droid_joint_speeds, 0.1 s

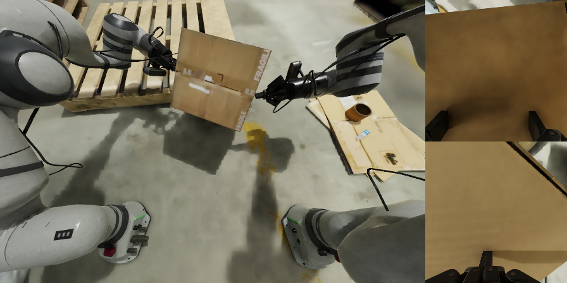R joints 27 11 -33 -132 79 85 -44, 460 -161 286, -9 98 -16, -16 -18 -97, 0. L joints 8 45 -14 -75 -54 74 -94, 575 125 287, -53 -82 -24, 73 -29 -61, 88. Camera 74 7 701, 41 2 -91, 2 -100 -1

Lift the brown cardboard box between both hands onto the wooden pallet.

[-0.02, 0.16, 0.02, 0.21, 0.05, -0.05, 0.06, 1.00, 0.05, 0.10, -0.01, 0.03, -0.12, 0.01, -0.05, 0.00]
